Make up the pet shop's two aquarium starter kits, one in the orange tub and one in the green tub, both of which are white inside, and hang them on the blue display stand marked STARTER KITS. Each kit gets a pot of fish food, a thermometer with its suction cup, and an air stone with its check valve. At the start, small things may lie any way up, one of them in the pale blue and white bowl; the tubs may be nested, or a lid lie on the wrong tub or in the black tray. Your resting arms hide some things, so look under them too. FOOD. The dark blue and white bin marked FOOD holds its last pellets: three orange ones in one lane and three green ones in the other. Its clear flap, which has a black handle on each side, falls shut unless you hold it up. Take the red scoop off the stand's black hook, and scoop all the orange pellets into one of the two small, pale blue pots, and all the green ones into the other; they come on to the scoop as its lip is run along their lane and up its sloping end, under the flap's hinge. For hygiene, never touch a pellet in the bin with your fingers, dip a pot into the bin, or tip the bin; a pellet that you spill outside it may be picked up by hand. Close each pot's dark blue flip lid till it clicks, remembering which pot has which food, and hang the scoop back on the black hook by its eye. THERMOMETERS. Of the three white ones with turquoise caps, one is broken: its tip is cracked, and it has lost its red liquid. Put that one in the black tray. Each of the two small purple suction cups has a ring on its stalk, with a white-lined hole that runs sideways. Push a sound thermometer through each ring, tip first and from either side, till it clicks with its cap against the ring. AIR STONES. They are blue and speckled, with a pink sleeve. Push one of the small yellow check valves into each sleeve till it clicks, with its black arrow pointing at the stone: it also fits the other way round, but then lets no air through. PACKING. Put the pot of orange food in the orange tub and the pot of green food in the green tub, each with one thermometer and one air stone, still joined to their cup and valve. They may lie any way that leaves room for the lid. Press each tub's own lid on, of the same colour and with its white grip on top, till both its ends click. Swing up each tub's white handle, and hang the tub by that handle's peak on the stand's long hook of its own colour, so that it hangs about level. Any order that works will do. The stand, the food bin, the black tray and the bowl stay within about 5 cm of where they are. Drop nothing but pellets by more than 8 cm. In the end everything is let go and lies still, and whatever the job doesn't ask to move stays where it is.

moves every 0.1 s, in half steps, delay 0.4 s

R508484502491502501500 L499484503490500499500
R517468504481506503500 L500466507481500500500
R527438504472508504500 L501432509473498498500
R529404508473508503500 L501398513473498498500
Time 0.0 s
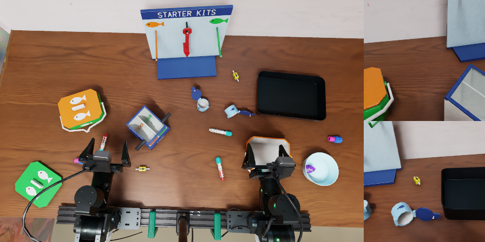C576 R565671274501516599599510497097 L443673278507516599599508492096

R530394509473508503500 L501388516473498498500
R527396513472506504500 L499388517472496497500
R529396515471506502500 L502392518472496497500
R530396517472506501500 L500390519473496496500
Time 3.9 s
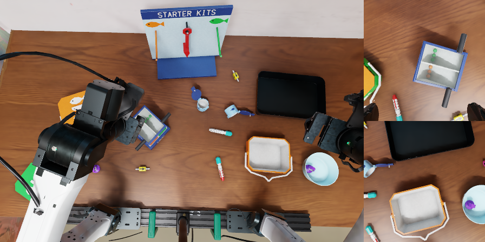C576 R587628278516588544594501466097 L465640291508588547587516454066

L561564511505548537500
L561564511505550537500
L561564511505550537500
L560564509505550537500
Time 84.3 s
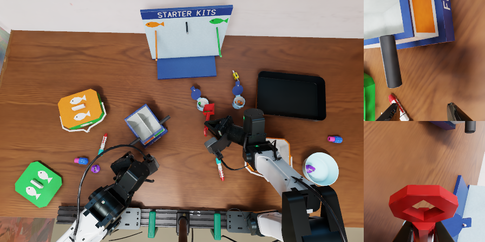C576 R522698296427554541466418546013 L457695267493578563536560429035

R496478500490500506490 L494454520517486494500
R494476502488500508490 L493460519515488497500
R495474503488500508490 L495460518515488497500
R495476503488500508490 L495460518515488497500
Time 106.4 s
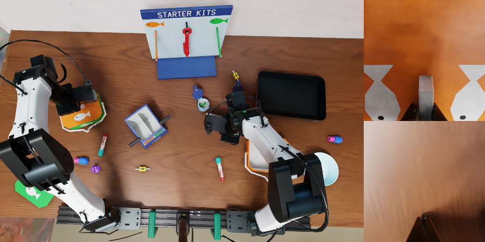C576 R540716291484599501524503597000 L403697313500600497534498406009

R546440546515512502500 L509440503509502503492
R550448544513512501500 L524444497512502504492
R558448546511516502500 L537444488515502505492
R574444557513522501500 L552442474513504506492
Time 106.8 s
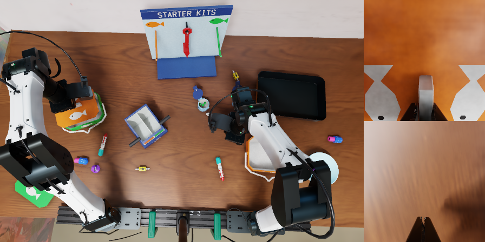C576 R544708291485599498529507596000 L404688312501600494534494406009

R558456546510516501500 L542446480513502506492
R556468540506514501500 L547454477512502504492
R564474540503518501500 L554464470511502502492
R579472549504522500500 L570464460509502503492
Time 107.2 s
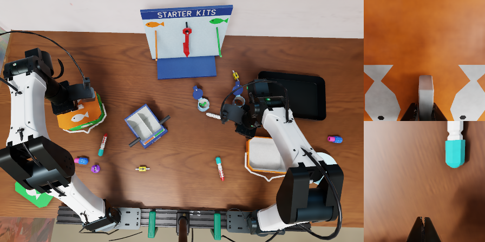C576 R553702297484599502539504592000 L408685309501600493533493406009

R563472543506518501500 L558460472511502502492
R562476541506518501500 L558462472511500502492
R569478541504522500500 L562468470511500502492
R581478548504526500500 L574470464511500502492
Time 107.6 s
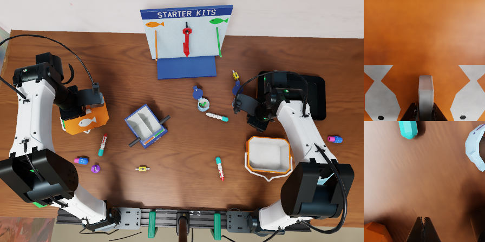C576 R561699302485599505547503588000 L415683305501600494531494405009

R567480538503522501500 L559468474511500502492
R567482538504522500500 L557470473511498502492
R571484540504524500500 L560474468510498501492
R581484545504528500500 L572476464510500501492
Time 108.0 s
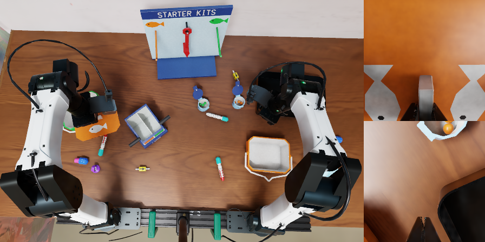C576 R572697308486599507556502583000 L425682299500600494529494405009

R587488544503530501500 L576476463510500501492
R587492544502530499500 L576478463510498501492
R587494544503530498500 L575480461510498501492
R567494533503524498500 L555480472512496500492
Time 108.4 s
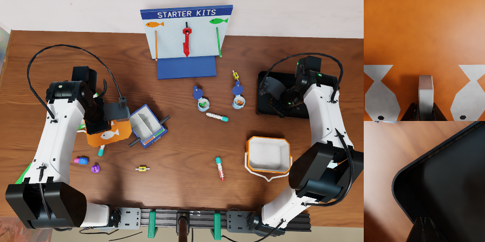C576 R582697314487599510566502575000 L436682294499600494527494404009

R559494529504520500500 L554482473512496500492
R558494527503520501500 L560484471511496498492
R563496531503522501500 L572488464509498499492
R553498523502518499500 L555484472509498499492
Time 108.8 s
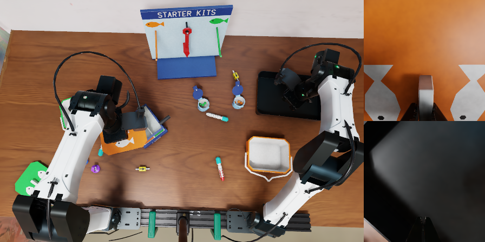C576 R597698322488599511577502563000 L451682286498600494524494403009

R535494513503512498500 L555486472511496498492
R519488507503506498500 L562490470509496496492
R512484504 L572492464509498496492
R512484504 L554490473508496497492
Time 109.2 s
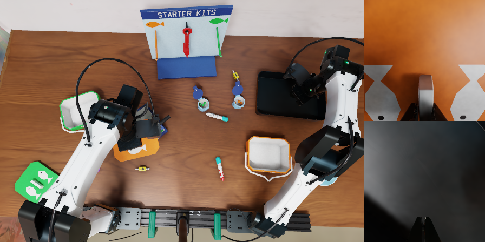C576 R605699326489599512583502556000 L462683281497600494522495403009

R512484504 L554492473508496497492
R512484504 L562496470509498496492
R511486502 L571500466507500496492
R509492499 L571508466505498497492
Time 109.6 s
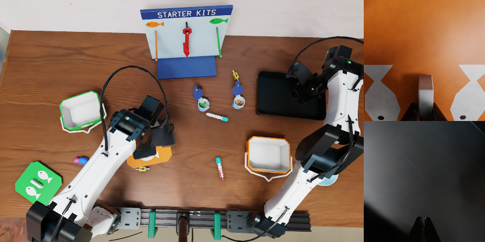C576 R607700327490599512584502554000 L471684276497600495521496402009

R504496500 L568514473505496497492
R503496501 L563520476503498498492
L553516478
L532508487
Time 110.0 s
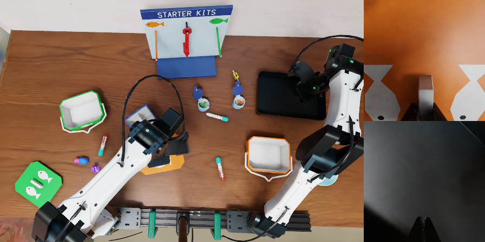C576 R608699328491599514585500553000 L483685269498600497518498402009

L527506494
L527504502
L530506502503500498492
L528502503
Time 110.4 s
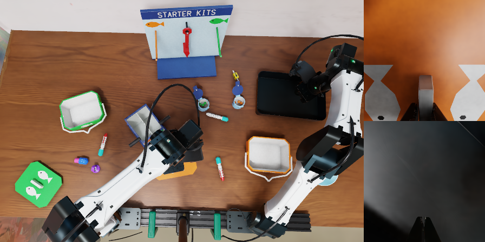C576 R609698328491599514585500553000 L493689265498600498517498401009

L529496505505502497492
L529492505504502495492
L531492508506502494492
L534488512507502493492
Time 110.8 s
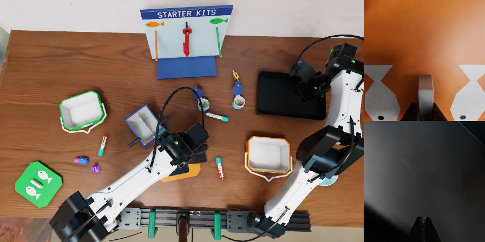C576 R609698328491599514585500553000 L496692264497600497518497402009

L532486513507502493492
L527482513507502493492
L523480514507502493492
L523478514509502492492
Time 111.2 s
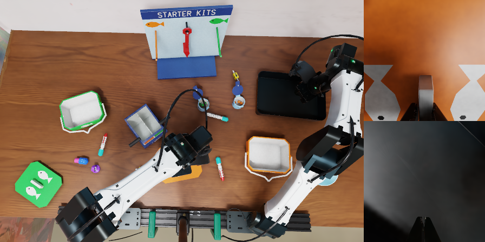C576 R609698328491599514585500553000 L498695263495600495518496402009

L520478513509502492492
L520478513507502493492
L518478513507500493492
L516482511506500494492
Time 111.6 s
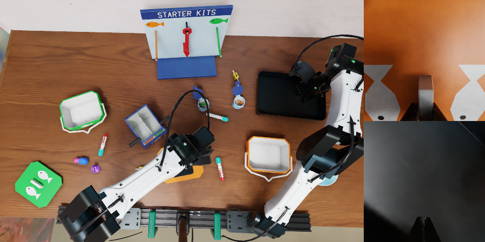C576 R609698328491599514585500553000 L499696263495600495517496402009

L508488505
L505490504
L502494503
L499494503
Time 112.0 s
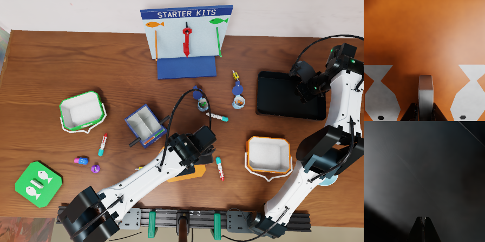C576 R609698328491599514585500553000 L501695264497600497517498401009

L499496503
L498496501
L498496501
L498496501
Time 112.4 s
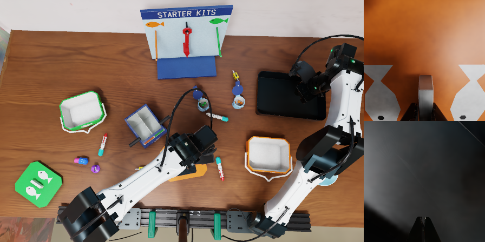C576 R609698328491599514585500553000 L502694264498600498517498401009

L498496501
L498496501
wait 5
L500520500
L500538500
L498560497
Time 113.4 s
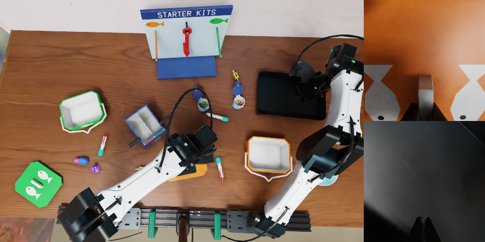C576 R609698328491599514585500553000 L502693264498600498517499401009

L487574487495502508492
L483576485493502512492
L482562483491502513492
L481560481491502513492
L484556482492502510492
